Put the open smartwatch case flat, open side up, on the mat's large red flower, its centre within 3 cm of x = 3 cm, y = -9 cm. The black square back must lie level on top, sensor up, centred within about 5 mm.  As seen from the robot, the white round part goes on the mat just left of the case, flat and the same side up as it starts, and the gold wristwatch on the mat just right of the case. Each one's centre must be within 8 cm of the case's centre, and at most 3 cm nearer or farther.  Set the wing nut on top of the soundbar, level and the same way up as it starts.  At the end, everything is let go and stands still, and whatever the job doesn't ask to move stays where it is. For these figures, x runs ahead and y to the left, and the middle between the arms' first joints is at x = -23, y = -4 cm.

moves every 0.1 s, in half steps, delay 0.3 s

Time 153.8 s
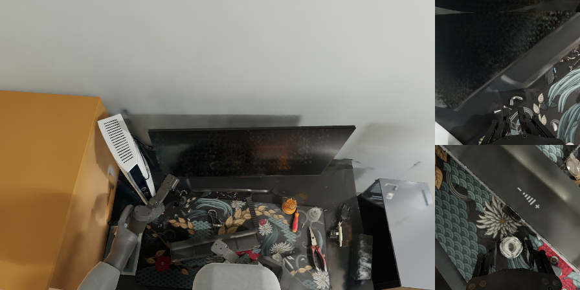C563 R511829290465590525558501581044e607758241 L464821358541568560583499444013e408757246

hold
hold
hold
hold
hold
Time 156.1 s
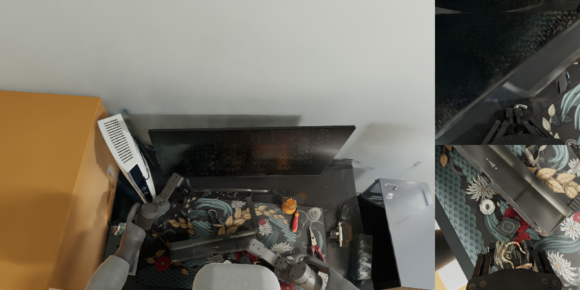C563 R535809290455585528553501585044e633726237 L468830364541568561583500444005e414761251

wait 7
L501484498
L501466496
L507436481
L514414465503502499496
L531410431503506499496
L539410410
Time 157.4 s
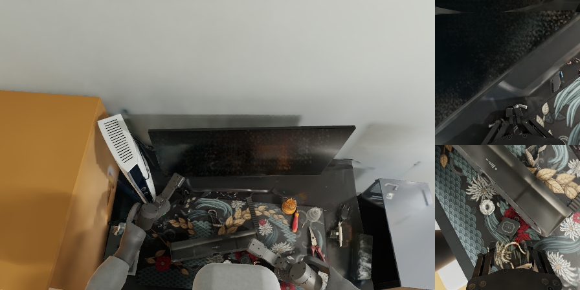C563 R535809290454585528553501585044e633726237 L468827362541569560583499444005e413760250

L554420394503506499496
L558428391503508499496
L560452384502514501496
L564472381503518499496
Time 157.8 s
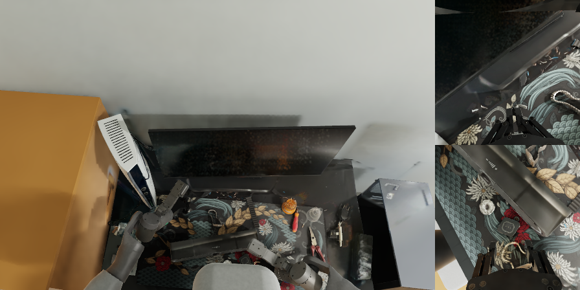C563 R535809290454585528553501585044e633726237 L475811346542569559582499442005e408757239

L561494378501518498496
L556506378500516500496
L543512401500514500496
L532512423499510497496
